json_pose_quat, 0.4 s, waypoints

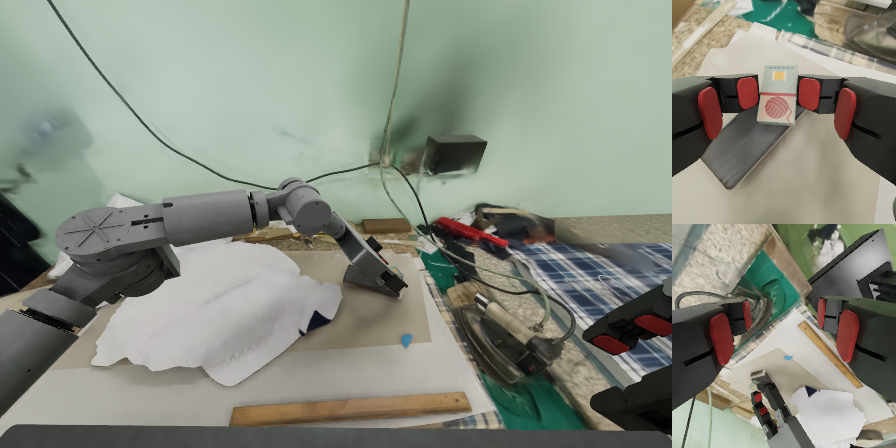R 291 -420 218, 8 12 -99, -79 61 1, 106. L 636 -171 56, 26 -57 -78, -92 -39 -3, 22. Base. Camera 131 -1 608, 82 1 -58, 1 -100 0
{"right": {"position": [0.291, -0.420, 0.218], "rotation": [0.064, -0.441, 0.895, 0.038], "gripper": 0.106}, "left": {"position": [0.636, -0.171, 0.056], "rotation": [0.171, 0.784, -0.525, 0.283], "gripper": 0.022}, "base": [0.000, 0.000, 0.000]}

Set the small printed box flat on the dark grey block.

{"left": {"position": [0.637, -0.170, 0.055], "rotation": [0.171, 0.784, -0.524, 0.284], "gripper": 0.048}}
